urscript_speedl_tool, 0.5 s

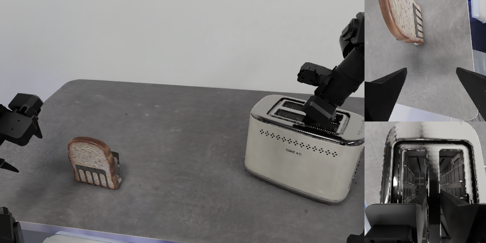R 290 380 658, -36 90 25, 56 0 83, 16. L -339 416 584, 25 91 34, -34 41 -85, 85. Camera 547, 0 50 86, 100 0 0

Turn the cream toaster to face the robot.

speedl(in_tool([0.006, 0.001, -0.015, -0.01, -0.01, 0.04]), a=5) # right
rq_move(255) # right
speedl(in_tool([0.000, 0.000, 0.000, 0.00, 0.00, 0.00]), a=5) # left
rq_move(1) # left
